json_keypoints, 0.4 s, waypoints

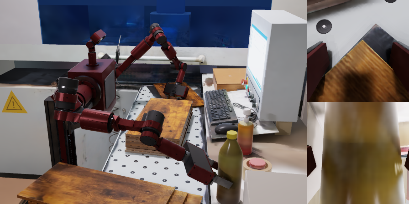R 651 -782 210, 85 15 -51, -17 99 1, 92. L 417 347 26, -27 -52 -81, -89 45 0, 62. Camera 521 -1774 827, -10 93 -34, 99 10 0
{"right": {"points": [549.5, -800.1, 271.0, 661.0, -837.0, 210.0, 641.9, -727.1, 210.6]}, "left": {"points": [448.8, 410.0, 123.0, 380.5, 365.8, 25.8, 453.2, 329.0, 25.7]}}

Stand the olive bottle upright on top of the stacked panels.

{"right": {"points": [569.5, -795.1, 258.3, 678.5, -816.5, 197.9, 664.7, -737.9, 197.8]}, "left": {"points": [448.1, 397.2, 166.5, 378.5, 356.0, 69.2, 448.7, 316.7, 68.8]}}
